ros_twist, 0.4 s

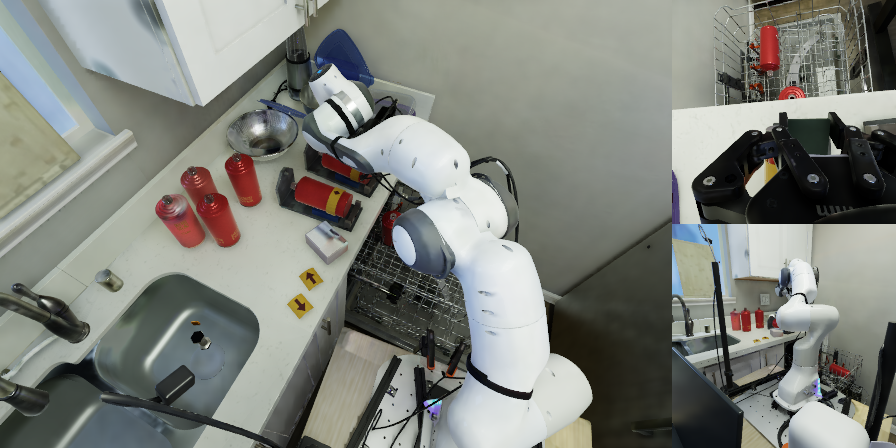R 466 -514 126, -45 -17 -88, 6 97 -22, 45. Camera 249 197 878, 25 -50 -83, -89 -45 0

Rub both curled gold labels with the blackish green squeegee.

twist: {linear: {x: -0.004, y: -0.048, z: 0.009}, angular: {x: -0.01, y: -0.01, z: 0.00}}
gripper: {position: 0.030}
